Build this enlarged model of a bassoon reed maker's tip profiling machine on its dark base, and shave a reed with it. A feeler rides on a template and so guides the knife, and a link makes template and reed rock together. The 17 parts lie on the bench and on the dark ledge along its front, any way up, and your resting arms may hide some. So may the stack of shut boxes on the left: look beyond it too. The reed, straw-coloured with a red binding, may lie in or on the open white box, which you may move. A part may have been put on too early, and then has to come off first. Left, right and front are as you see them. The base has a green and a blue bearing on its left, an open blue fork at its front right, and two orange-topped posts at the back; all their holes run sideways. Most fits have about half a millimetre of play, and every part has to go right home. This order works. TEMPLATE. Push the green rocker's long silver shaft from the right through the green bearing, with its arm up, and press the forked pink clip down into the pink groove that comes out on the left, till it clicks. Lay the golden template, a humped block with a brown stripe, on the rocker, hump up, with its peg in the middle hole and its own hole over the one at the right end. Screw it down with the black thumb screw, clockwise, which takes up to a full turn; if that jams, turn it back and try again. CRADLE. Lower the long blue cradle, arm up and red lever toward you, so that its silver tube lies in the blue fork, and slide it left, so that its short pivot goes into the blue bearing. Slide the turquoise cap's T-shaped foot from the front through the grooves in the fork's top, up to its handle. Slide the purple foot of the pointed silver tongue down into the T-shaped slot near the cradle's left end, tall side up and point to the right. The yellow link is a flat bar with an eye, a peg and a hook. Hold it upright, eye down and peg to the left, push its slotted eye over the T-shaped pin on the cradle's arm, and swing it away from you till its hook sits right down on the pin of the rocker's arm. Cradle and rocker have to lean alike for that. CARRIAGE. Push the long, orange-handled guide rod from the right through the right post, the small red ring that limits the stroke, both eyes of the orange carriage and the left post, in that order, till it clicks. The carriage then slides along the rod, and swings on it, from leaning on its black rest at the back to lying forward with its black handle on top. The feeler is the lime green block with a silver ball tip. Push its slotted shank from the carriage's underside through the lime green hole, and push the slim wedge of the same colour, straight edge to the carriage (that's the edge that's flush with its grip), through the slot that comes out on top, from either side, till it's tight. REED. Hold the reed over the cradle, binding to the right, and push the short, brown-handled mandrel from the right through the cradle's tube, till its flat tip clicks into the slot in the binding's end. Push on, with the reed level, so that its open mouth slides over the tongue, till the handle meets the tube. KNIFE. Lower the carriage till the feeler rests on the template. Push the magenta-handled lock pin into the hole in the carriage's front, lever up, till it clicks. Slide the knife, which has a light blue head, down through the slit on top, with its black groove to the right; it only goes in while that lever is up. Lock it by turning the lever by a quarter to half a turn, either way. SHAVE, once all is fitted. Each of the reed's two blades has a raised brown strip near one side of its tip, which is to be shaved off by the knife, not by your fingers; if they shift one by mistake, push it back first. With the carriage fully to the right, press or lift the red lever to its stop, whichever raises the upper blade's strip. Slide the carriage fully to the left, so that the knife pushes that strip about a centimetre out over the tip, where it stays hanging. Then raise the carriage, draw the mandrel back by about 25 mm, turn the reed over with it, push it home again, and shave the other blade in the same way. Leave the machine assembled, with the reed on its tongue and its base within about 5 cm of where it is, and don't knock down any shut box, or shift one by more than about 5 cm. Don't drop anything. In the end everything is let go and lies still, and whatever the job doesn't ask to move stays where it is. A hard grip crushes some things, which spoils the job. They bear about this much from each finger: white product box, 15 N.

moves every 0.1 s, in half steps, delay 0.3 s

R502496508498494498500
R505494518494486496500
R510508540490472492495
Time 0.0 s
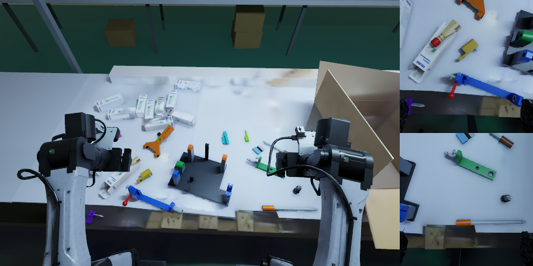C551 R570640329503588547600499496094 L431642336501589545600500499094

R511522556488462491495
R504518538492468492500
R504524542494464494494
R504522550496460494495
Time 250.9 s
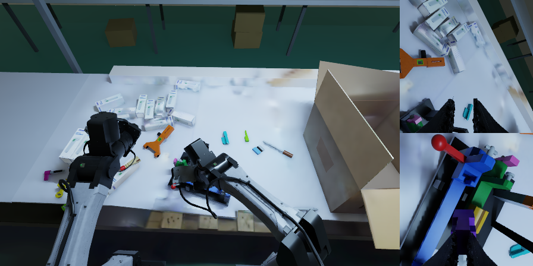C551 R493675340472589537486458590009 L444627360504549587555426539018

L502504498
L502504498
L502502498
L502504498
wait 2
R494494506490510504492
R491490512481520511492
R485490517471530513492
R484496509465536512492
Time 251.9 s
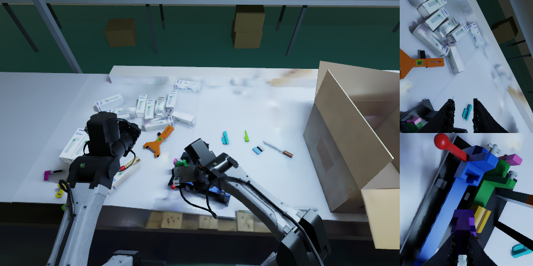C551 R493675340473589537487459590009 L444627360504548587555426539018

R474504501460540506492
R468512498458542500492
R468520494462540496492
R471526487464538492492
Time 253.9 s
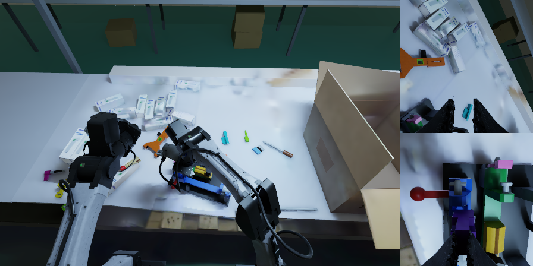C551 R482678349480596517532490594009 L444627360504549587554426539018

R502530490498498492492
R502532490498498492492
R502530490498498492492
R504530490498498492492
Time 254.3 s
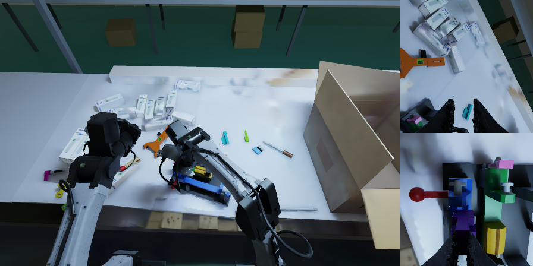C551 R482678349480596517532490594009 L444627360504549587554426539018

R502528490498498492492
R502528490498498492492
R502520492498498494492
R502514496
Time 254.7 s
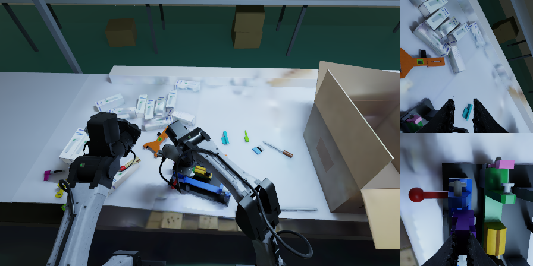C551 R482679349480596517532490594009 L444627360504549587554426539018

R504508500
R504504502
hold
hold
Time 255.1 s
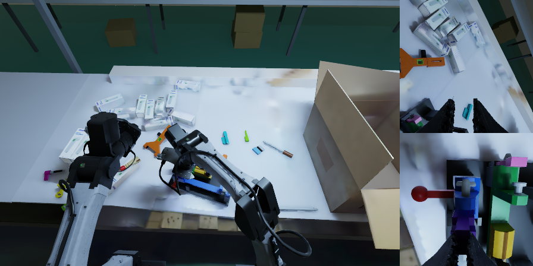C551 R481682347481597515531491595009 L444627360504549587554426539018

hold
hold
R500502500
R500504500
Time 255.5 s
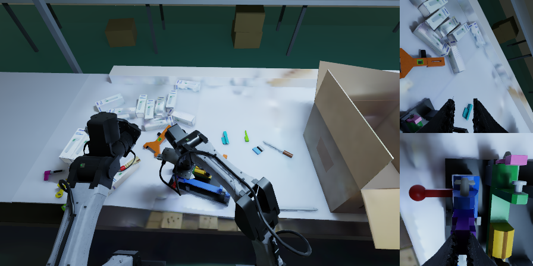C551 R482682347482597516531491594009 L444627360504549587554426539018

R500508502502502500492
R500510502
R500510502
R498504502
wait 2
R498494500
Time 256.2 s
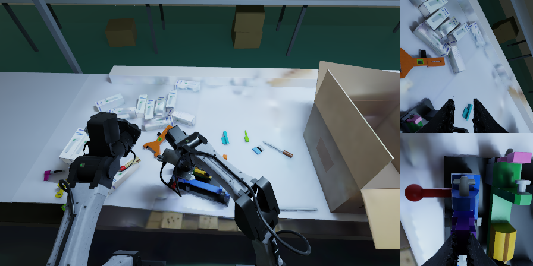C551 R482685348483597516532490594009 L444627360504549587554426539018

R498494500
R500494498
R500494498
R500496498
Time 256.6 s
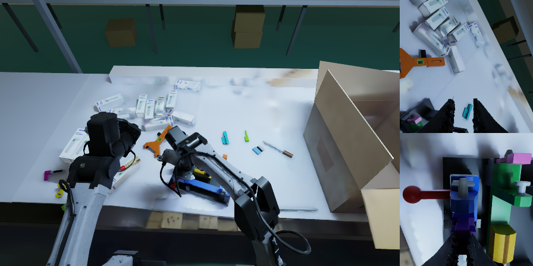C551 R482685348483597516532490594009 L444627360504549587554426539018

R500494498
R500494500
R500494500
R500494500
R500494500
